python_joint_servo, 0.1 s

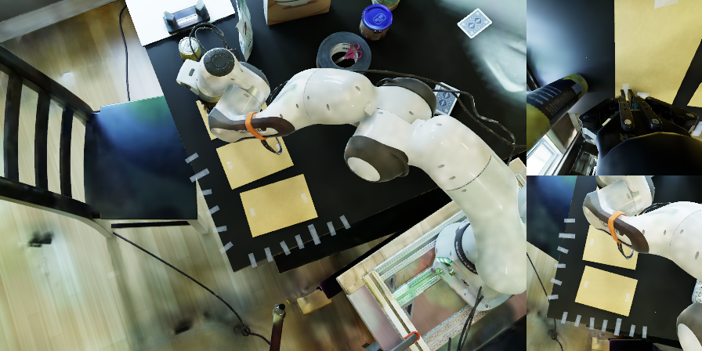R joints 19 66 7 -69 -9 148 -52, 726 338 18, 21 12 -97, -97 16 -18, 13. Camera 152 485 1383, 22 -12 -97, -54 -84 -1
arm.servo_j([0.340, 1.161, 0.127, -1.202, -0.151, 2.588, -0.907])
arm.gripper.move(0.013)

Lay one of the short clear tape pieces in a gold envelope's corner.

arm.servo_j([0.337, 1.144, 0.129, -1.225, -0.159, 2.611, -0.921])
arm.gripper.move(0.003)
